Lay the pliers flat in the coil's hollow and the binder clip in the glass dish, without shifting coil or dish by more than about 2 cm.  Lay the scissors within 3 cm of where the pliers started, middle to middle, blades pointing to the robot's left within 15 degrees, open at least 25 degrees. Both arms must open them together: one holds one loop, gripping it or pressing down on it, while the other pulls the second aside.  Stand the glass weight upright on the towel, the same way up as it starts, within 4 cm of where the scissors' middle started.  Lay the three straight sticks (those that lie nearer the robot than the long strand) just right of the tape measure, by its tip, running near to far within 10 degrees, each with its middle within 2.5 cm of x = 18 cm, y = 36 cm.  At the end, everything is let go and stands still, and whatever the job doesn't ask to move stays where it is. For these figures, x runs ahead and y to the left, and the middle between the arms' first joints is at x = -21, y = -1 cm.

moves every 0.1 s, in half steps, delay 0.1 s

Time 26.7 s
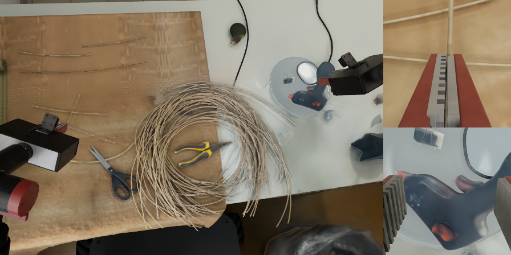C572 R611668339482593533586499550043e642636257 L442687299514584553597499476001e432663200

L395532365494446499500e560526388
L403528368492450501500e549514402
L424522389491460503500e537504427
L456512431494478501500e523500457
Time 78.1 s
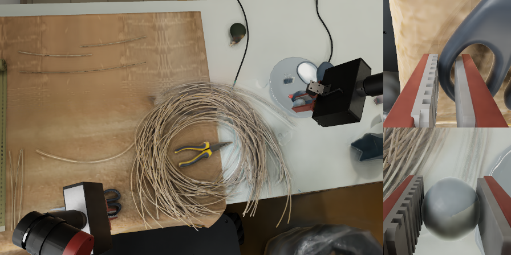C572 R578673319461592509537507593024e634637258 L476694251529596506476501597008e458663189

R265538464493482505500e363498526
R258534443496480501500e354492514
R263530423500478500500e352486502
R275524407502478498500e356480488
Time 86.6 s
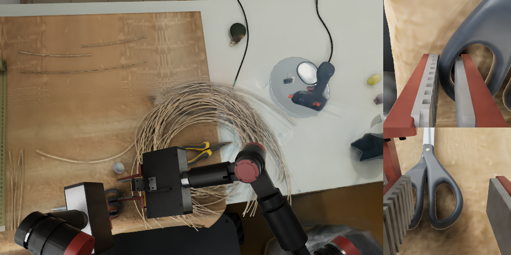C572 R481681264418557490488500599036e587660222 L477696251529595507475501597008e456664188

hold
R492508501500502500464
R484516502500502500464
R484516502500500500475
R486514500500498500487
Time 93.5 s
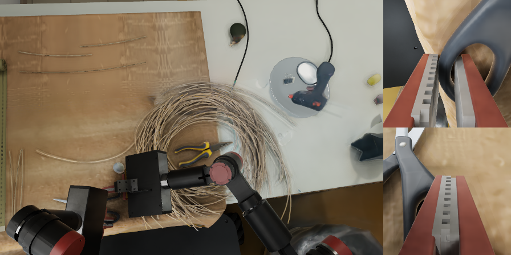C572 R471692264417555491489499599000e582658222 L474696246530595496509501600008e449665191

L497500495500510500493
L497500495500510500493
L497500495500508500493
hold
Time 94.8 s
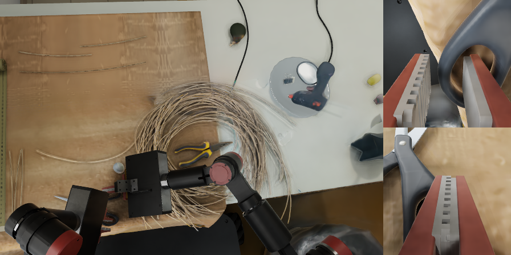C572 R471693264417556491489499599000e582658222 L474696245530595494516501599016e448665192

hold
R500474500 L500474500
R502448500 L500448500
R500466500 L502466502
R498492502 L502492502
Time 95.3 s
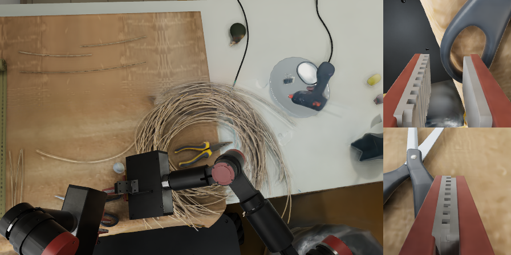C572 R471687264418556491488499599000e582658222 L473690245529595494516501599016e449663195

hold
hold
hold
hold
R510470502498500510540 L491482509500500498540
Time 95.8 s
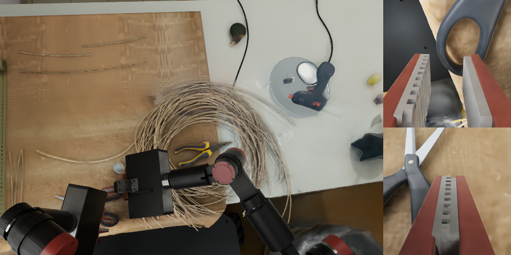C572 R471687264418556491488499599000e583658222 L473690245529595494516501599016e449663197

R522444503498500516540 L479466517501500494540
R526438504497500518540 L479462521501500494540
R524438504499500518540 L479460521499500494531
R514468502500502510537 L488476512501500496519
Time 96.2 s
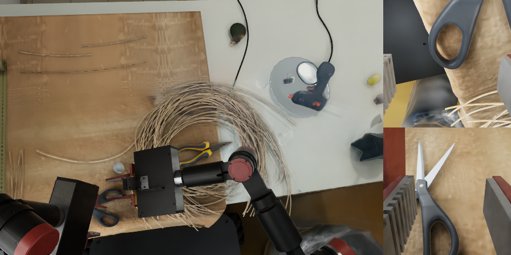C572 R476674264411545490488500599045e585659221 L469682248533594494516501599063e449661201

R504494501500500502525 L497494504500500498507
R500500500500500500513
hold
hold
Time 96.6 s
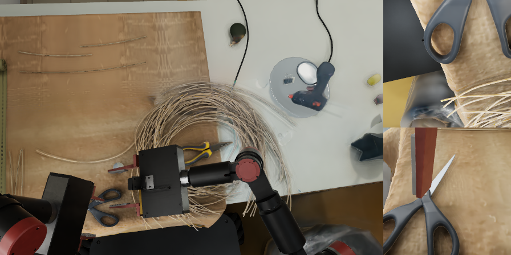C572 R477674264411544490489500599070e586660220 L468681249534594494516501599069e449660204

hold
hold
hold
hold
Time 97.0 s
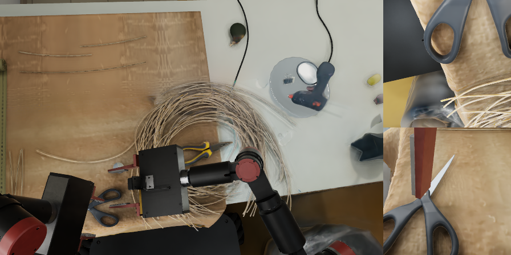C572 R477674264411544490489500599070e586660220 L468681249534594494516501599069e449660204

hold
hold
hold
hold
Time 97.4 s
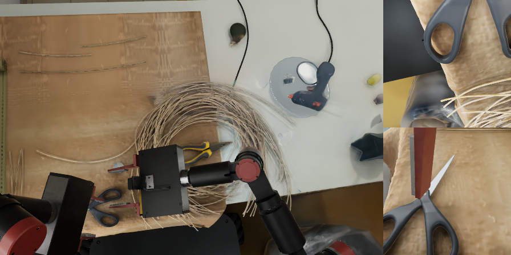C572 R477674264411544490489500599070e586660220 L468681249534594494516501599069e449660204

hold
hold
hold
hold
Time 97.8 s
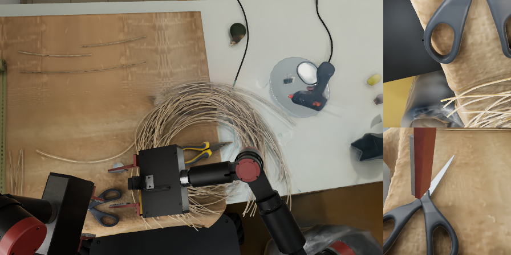C572 R477674264411544490489500599070e586660220 L468681249534594494516501599069e449660204

done
